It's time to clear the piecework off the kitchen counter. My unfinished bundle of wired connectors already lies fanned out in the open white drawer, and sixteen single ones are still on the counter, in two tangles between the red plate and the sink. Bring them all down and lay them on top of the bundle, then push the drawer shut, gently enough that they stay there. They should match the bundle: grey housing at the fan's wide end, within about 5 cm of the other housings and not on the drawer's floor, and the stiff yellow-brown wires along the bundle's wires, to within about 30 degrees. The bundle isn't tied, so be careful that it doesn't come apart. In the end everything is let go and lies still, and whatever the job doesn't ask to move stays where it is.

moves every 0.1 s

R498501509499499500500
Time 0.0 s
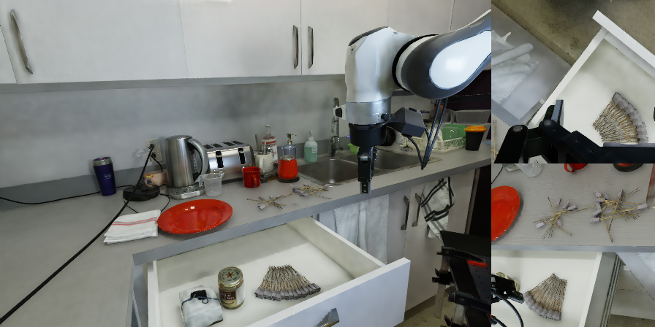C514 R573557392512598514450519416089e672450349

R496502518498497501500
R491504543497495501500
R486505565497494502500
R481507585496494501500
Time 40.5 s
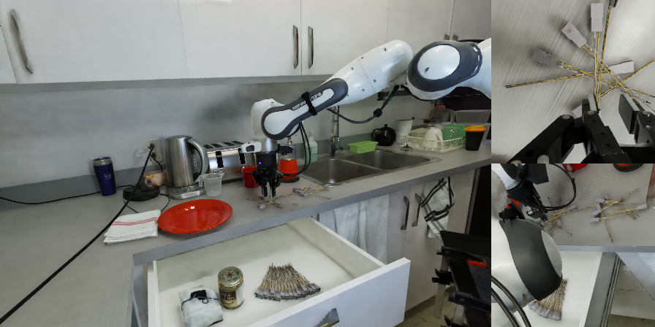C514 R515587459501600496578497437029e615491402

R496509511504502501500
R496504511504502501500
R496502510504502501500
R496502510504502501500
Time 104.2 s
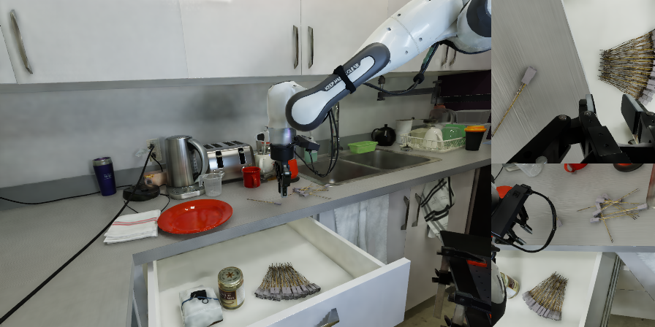C514 R526576438499600503502503400034e627468386

R495523571496549499500
R493530564496546499500
R492536545496536500500
R491538531496526500500
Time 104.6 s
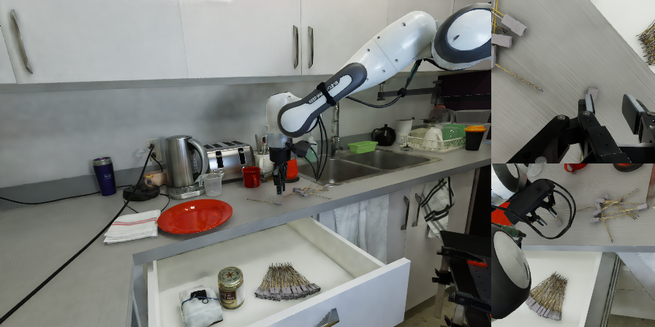C514 R527584458500600503460503409035e621476393

R490532515496515500500
R489525507497508500500
R489515503498504501500
R491507501498503501500
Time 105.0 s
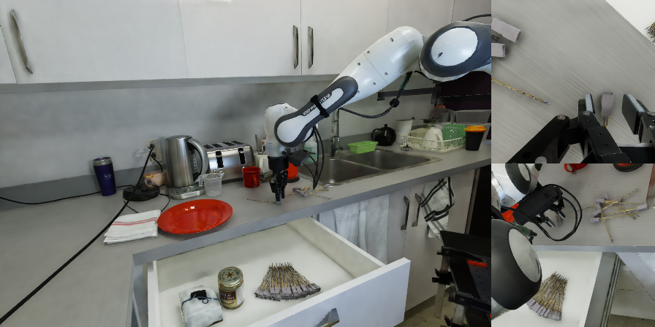C514 R526591461502600502452502412035e618481396

R492503500498502501500
R493501500
R493501499
R494502499
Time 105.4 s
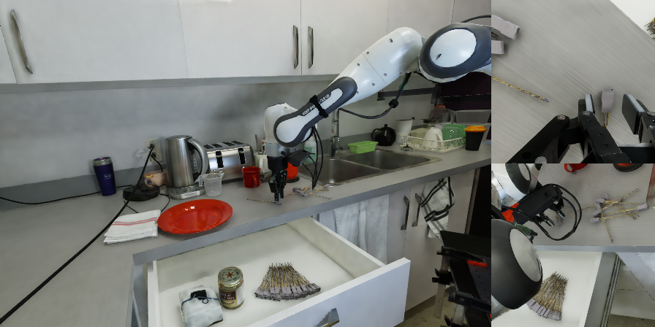C514 R525591461501600501451502413035e618482397

R495502498
R498502499
hold
hold
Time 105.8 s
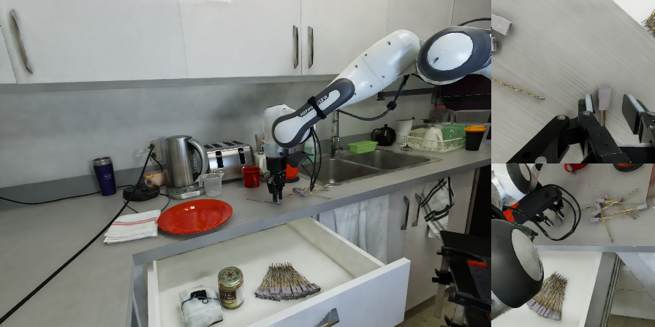C514 R524592461500600500450500413035e617483397

R502499499
R501499499
hold
hold
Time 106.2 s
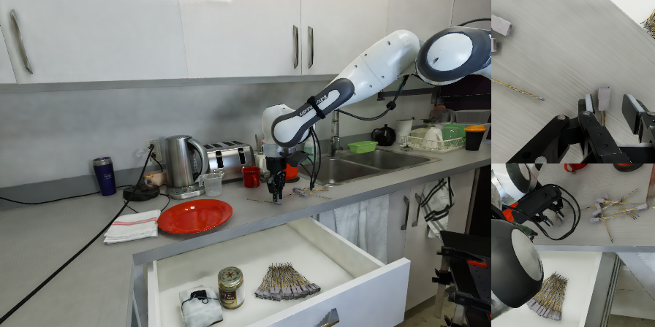C514 R524592461501600500450500413035e616484397

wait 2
R501505500
R500510500
R500512500
R500512500
R499509501
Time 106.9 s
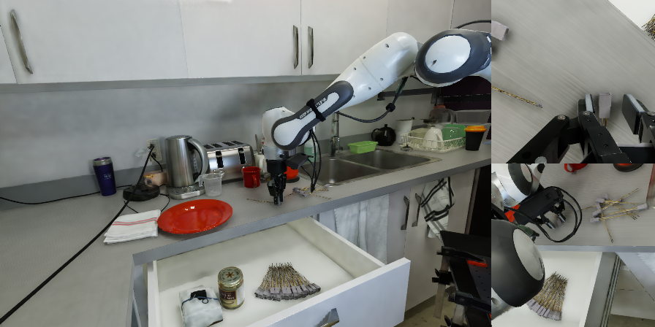C514 R525594460502600499450500413035e616484397

R498505502
R497502502
R497501502
R497501502502500502488
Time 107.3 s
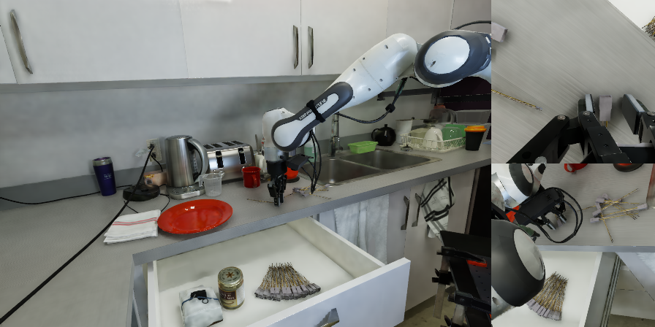C514 R525595460502600499450500413034e616485398

R497501502501500502488
R499501501501500501475
R501502500501500501484
R502502500500500501476
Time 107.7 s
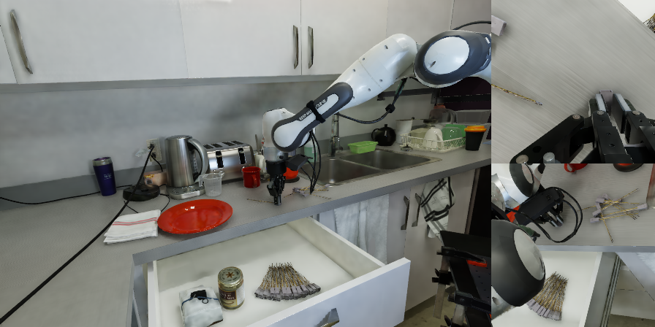C514 R524595461500600500450500413012e616485398

R503501499500500500485
R503497498500500500489
R503493498500500500489
R503483498500500500489
R503473498
R504461498
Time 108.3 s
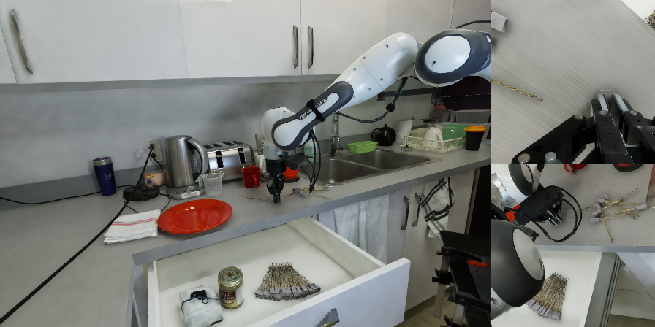C514 R523593461499600501450500413011e616484397

R505452497
R506456495
R506463495
R506476495498500498490
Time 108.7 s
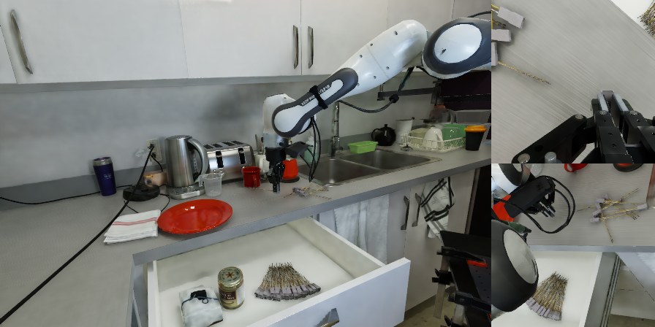C514 R523582462499600502450501413011e619480395

R505486495498500498490
R504492495498500498490
R504493495498500498490
R504493495498500498490
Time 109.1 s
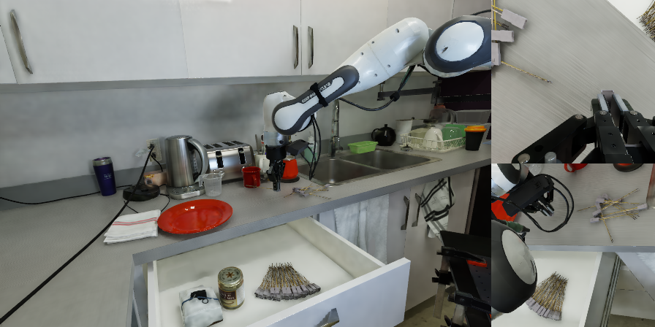C514 R524581461499600502450501413011e619479395

R504493495498500498490
R502493496
R501493498
R499495499
